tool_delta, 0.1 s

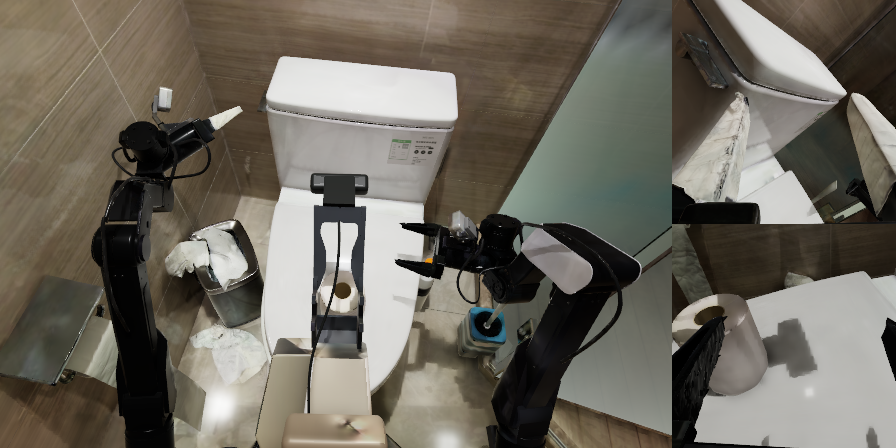R 151 722 428, -96 6 26, 27 17 95, 94. L -205 574 644, 78 -10 62, 41 -68 -61, 59. Camera 864, 1 83 55, 100 -1 0

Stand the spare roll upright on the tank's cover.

R477479508510499497501 L500500500500500500499
